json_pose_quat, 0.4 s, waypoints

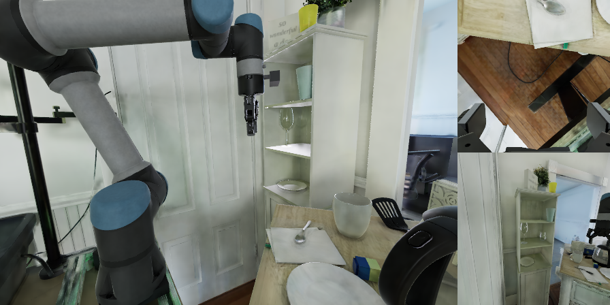R 356 -27 390, 1 -1 -100, -69 -72 0, 85. Camera 7 -458 434, 51 84 -18, 85 -53 -4
{"arm": {"position": [0.356, -0.027, 0.390], "rotation": [0.003, 0.928, -0.373, 0.008], "gripper": 0.085}}

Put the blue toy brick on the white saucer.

{"arm": {"position": [0.431, -0.155, 0.277], "rotation": [0.032, 0.907, -0.413, 0.081]}}
